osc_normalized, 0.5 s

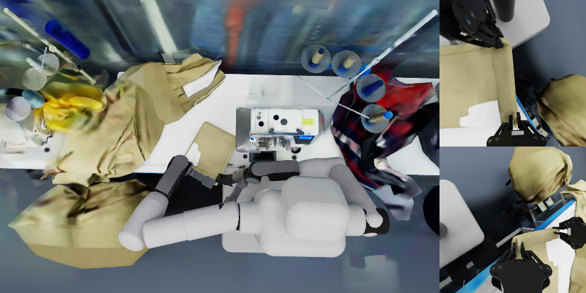R 123 262 36, -10 58 -81, 42 76 49, 9. L 176 425 25, 3 6 -100, -89 46 1, 9. Camera 79 250 1416, 15 1 -99, 3 -100 0

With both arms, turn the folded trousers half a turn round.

[-0.027, 0.023, 0.003, 0.018, 0.033, -0.025, 1.00, -0.003, 0.017, 0.000, 0.000, -0.008, -0.041, 1.00]
